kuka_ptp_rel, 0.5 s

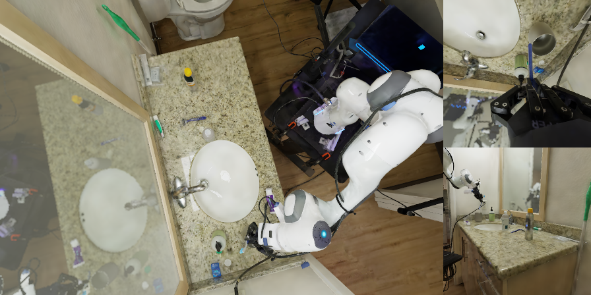R joints 1 10 2 -115 -24 155 35, 710 25 243, 54 -14 -83, 24 97 0, 12. Camera 587 -242 1128, -7 -7 -100, -69 73 0

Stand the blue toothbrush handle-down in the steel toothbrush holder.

PTP_REL {A1 1.87, A2 3.74, A3 -0.17, A4 4.99, A5 -0.82, A6 -1.65, A7 1.62}
GRIP(0.0)
